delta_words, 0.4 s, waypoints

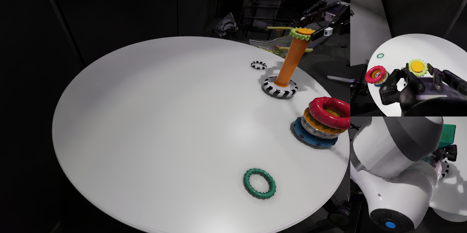R 346 171 477, -85 50 -17, -18 2 98, 64. Camera 359, -1 72 69, 100 1 0

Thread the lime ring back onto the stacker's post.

R left 2 down 72 away 9 tipaway 1 close 19
